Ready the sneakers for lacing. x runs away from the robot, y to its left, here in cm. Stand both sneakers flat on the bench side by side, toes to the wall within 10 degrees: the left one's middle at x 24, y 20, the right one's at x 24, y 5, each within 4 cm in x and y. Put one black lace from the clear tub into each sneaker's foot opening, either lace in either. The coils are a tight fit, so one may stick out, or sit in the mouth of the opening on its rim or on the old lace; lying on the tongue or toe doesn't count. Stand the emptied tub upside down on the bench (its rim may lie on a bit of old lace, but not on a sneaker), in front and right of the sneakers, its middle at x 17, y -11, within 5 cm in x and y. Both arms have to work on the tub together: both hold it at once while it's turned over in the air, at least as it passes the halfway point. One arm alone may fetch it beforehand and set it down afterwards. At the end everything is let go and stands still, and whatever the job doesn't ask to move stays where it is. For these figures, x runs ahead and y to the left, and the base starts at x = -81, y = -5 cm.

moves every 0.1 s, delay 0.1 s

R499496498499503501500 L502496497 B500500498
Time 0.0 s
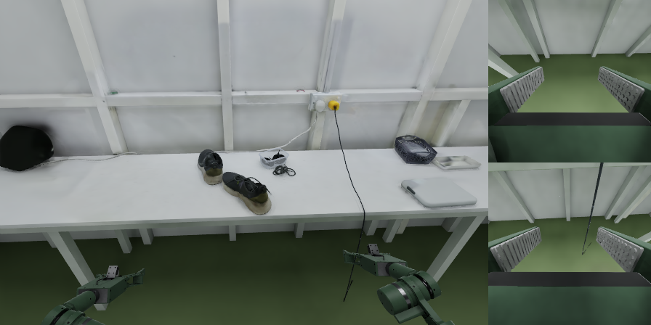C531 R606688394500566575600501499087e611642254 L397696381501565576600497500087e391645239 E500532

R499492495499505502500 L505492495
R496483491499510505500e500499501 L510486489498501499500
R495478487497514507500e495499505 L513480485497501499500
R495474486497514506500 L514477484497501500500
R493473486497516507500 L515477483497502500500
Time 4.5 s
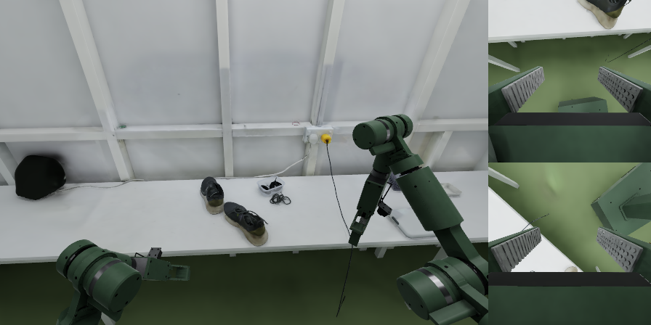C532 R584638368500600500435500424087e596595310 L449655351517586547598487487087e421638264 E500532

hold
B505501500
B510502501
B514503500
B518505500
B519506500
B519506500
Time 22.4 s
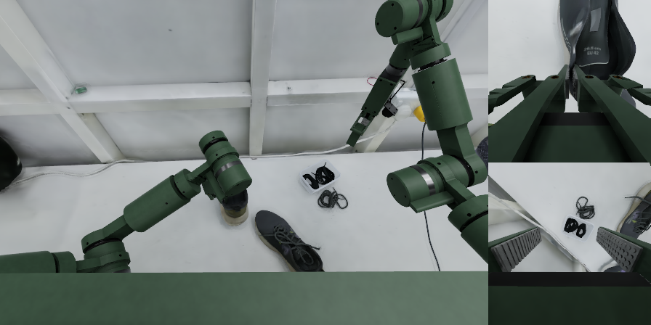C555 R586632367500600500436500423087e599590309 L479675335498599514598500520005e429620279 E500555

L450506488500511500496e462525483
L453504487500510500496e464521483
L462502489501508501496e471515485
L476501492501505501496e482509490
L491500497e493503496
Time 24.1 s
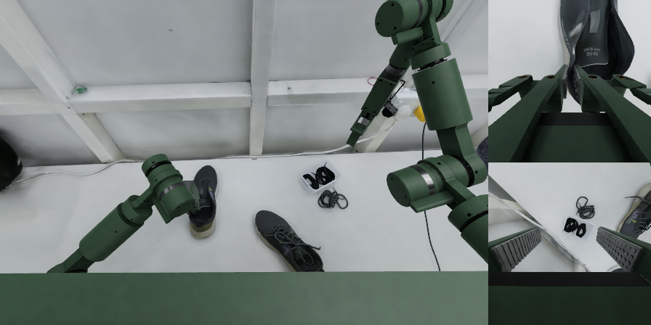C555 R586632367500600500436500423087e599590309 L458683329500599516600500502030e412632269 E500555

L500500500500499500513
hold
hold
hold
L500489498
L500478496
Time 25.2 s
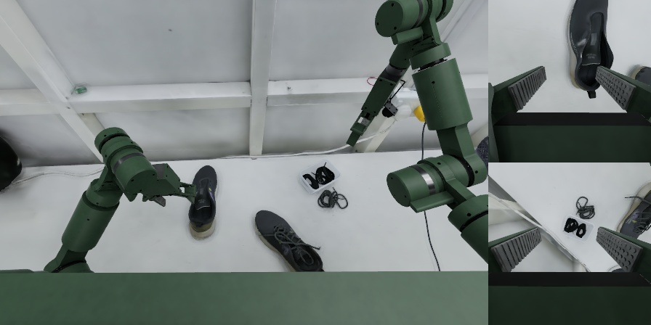C555 R586632367500600500436500423087e599590309 L449665330513598513599487506083e410630273 E500555

L461468514499495483500
L461468514498495483500
L461467514498495484500
L461467515498495484500
L460467515498495483500
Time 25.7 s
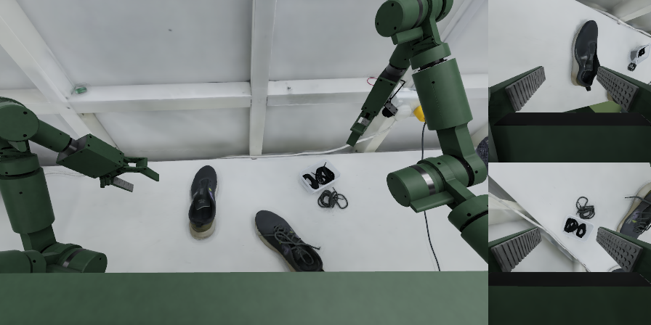C555 R586632367500600500436500423087e599590309 L428648336542590512589457515084e401626279 E500555

L468473512499496486500
L477480509500497490500
L489490505500499496500
L497497502
hold
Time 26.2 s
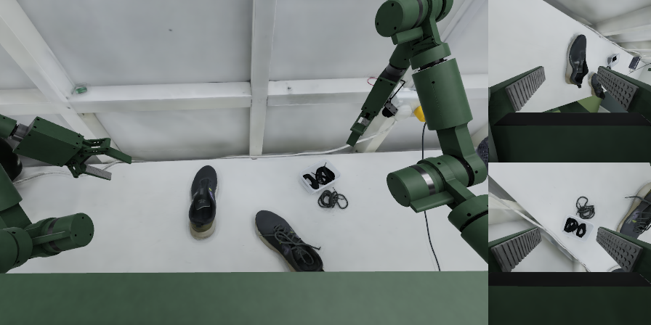C555 R586632367500600500436500423087e599590308 L416638341557581513579442519084e394619286 E500555

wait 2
R499500500e501501499
R496502499501502500500e502504498
R492504497503504500500e503510495
R486506494504505500500e504514493
R481509489504505500500e504517491
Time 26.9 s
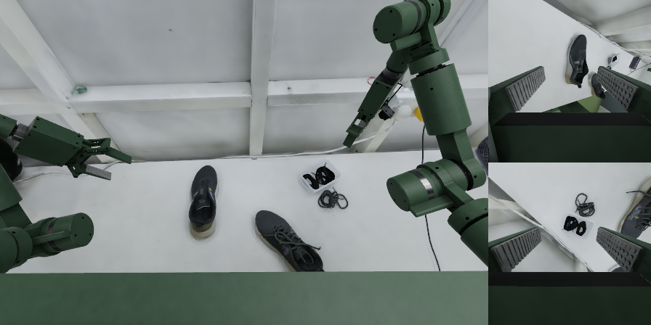C555 R582634365500600504432503427087e600594306 L416638341557581513579442519084e394619286 E500555

R476513484504504500500e504520489
R471516477504504500500e505522487
R466519468503503501500e506523485
R462523458501501502500e506524483
R461526448499500502500e505524481
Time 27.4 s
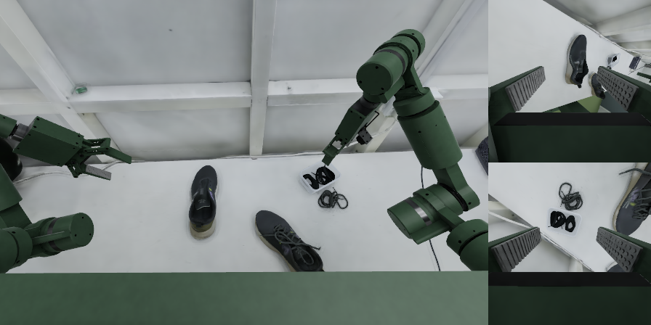C555 R565643351499599510427506432087e602605299 L416638341557581513579442519084e394619286 E500555

R462527439498499502500e505523480
R465526431496498503500e505522479
R469525426494497503500e504521479
R474523424493497502500e504518480
R481520425493497501500e504516482
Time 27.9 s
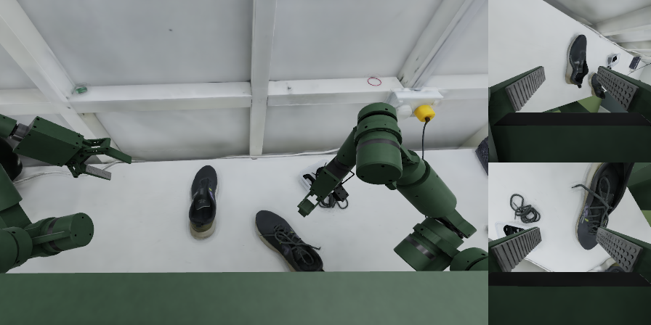C555 R548655317494600503428498430087e604615290 L416638341557581513579442519084e394619286 E500555

R487515431493497501500e503514483
R492511441494497501500e503511485
R496507456495497501500e503508489
R499504474497498500500e502504494
R500501490e500501498
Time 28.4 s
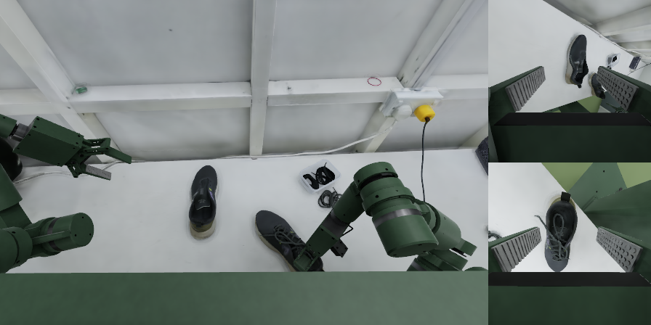C555 R543661287492599492432489428087e606622283 L416638341557581513579442519084e394619286 E500555

R500500498
hold
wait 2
R499504498499501500460
R498509497499501500460
R498512497500501500460
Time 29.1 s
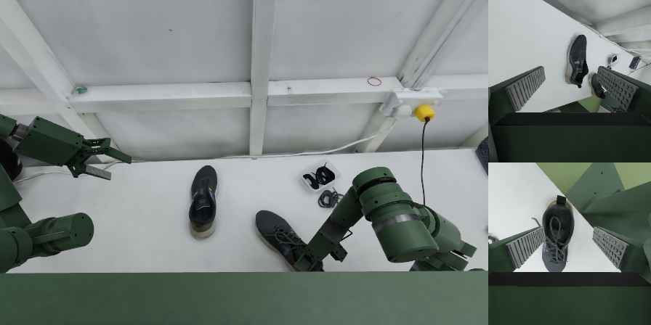C555 R543663286492599492431489428058e606622281 L416638341557581513579442519084e394619286 E500555

R498513497500501500471
R498513497500500500491
R498513497
R499510497
R500511498500501500500
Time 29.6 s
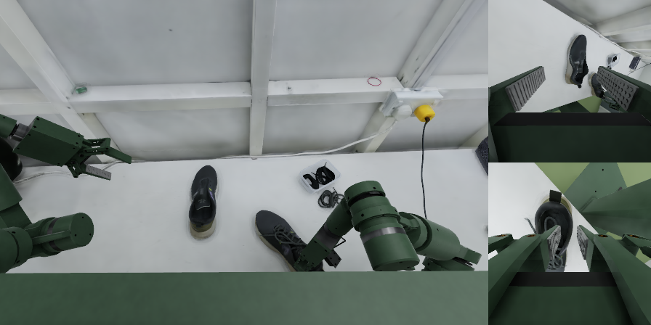C555 R541669285492599492431489429028e609624279 L416638341557581513579442519084e394619286 E500555

R499513498
R499514498
R499514498
R500511498
R500510498
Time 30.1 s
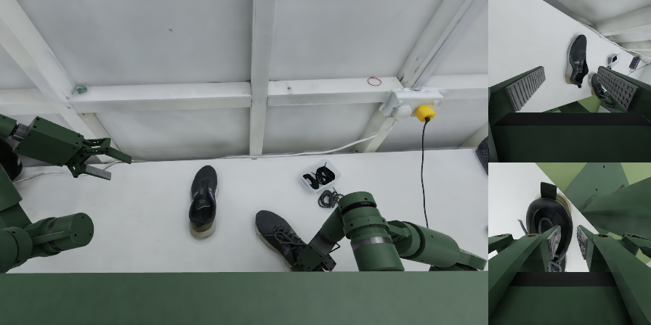C555 R541676284492599492430489429028e611626276 L416638341557581513579442519084e394619286 E500555

R500511499
R500507499
R500502499500500499472
R500500499500500500472
R500500500500500500484
